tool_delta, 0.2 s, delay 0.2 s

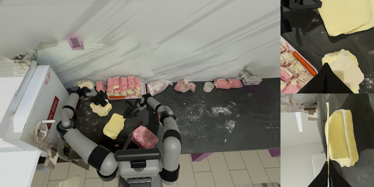R -142 1112 533, -83 29 -47, 25 96 14, 1. L -279 971 585, 35 93 -1, -70 26 -66, 0. Camera 1180, -1 82 57, 100 1 0

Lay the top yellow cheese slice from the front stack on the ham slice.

R500495493501500500499 L500500500500500500500
